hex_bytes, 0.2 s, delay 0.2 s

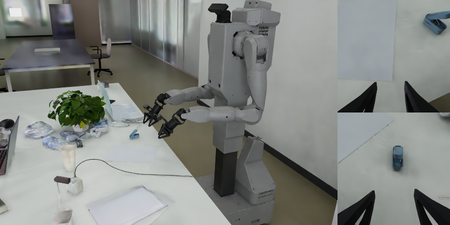R -153 798 1956, -54 72 -44, -63 0 78, 61. L -58 803 1763, -70 71 3, 4 -1 100, 41. Base. Camera 884, 0 34 94, 100 0 0

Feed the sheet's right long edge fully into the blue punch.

8067FE80080080080050E80A7FE80080080080087982D7F6800
